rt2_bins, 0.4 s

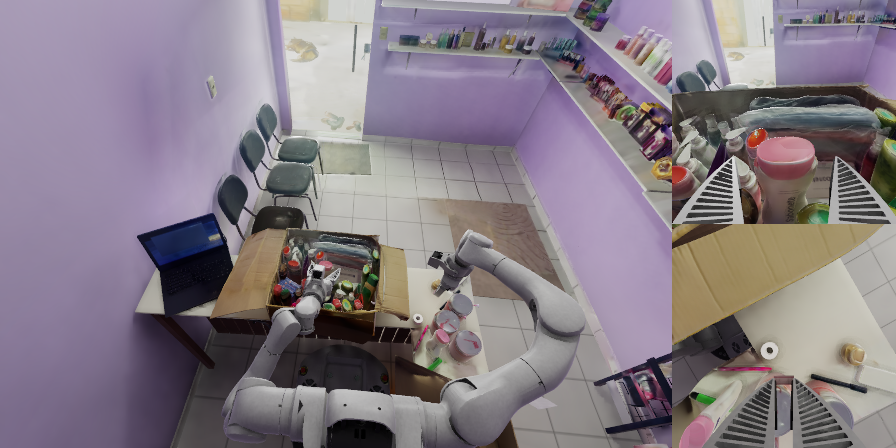R 504 -328 224, 2 6 -100, 87 -49 -1, 16. L 572 127 218, 86 -10 -50, -12 -99 0, 103. Camera -105 50 1324, 64 4 -77, 9 -100 2

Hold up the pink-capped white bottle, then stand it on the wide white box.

0 129 129 135 131 127 129 225 129 127 128 128 128 128 37
